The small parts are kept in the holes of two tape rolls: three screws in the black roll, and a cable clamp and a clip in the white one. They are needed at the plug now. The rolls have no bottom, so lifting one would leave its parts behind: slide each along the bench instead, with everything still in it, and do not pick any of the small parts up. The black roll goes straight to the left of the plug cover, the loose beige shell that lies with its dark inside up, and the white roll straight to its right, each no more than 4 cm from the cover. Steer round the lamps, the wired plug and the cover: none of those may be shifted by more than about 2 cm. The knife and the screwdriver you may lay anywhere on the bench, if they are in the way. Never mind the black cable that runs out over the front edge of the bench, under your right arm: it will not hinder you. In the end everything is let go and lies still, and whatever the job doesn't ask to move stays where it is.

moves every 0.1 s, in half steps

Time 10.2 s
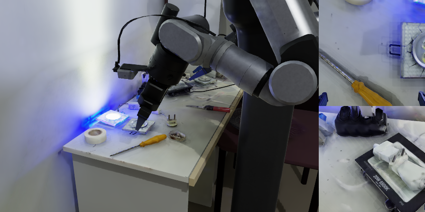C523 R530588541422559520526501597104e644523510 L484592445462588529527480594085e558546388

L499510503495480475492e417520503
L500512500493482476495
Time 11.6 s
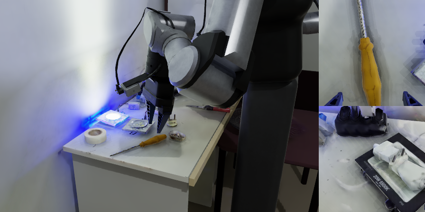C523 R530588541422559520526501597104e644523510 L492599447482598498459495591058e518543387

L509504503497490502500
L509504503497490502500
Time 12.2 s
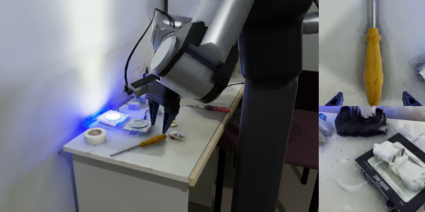C523 R530588541422559520526501597104e644523510 L495600448480598492447496585057e509539389

Le489494502
Le490494500
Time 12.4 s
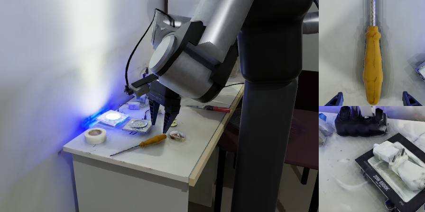C523 R530588541422559520526501597104e644523510 L495600448480598492447496585057e509539389

hold
hold
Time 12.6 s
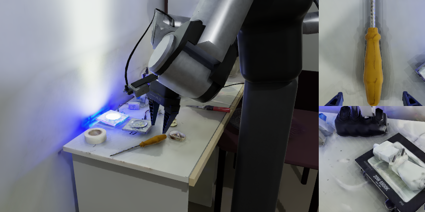C523 R530588541422559520526501597104e644523510 L495600448480598492447496585057e508539389

hold
hold
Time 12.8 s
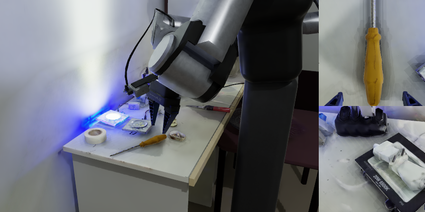C523 R530588541422559520526501597104e644523510 L495600448480598492447496585057e508539389

L498508501500500500494
L497516499500502500494
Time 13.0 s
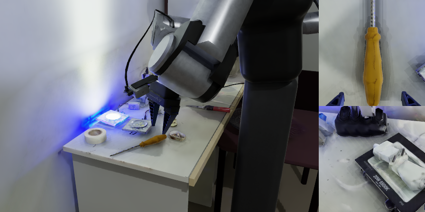C523 R530588541422559520526501597104e644523510 L495602449480598492447496585054e508539389

L494532499500502500490e484486494
L495544496499502498492e481484494
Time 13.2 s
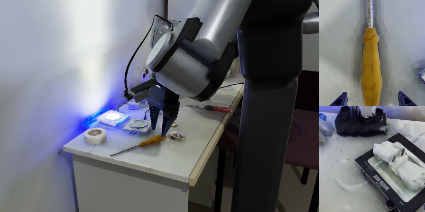C523 R530588541422559520526501597104e644523510 L495605449481598493448496585048e507538388

L495536496497502499492
L498526497498500501495
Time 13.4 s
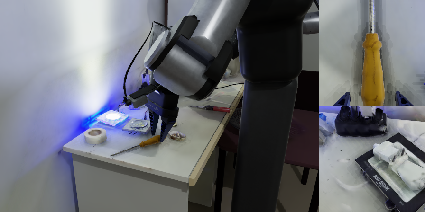C523 R530588541422559520526501597104e644523510 L494609448480598492448497585043e506537388

L500512500500500500460
L502504499500500500460e492494498
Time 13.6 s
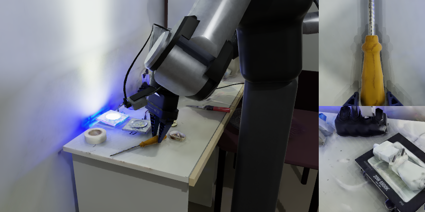C523 R530588541422559520526501597104e644523510 L494610448480598492448497585025e506537388

L501500502500500500472e492494498
L500500500500502500478
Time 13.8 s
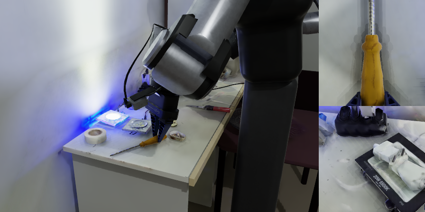C523 R530588541422559520526501597104e644523510 L494610448480598492448496585023e506537388

L500500500500502500478
L500500500500500500478
